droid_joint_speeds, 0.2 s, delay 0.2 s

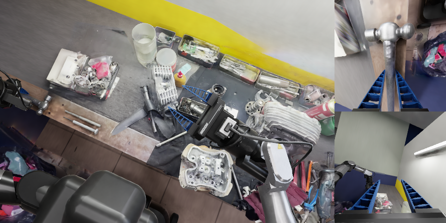R joints 72 -126 -87 -103 -45 -56 -34, 382 -76 415, 9 94 32, 95 -18 25, 61. L joints -76 127 -93 -93 -54 -59 28, 256 571 23, 26 -7 -96, -96 5 -26, 26. Camera 182 -132 1004, 26 11 -96, 41 -91 0

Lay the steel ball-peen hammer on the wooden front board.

[0.00, 0.00, 0.00, 0.00, 0.00, 0.00, 0.00, 0.43, 0.00, 0.00, 0.00, 0.00, 0.00, -0.01, 0.01, 1.00]
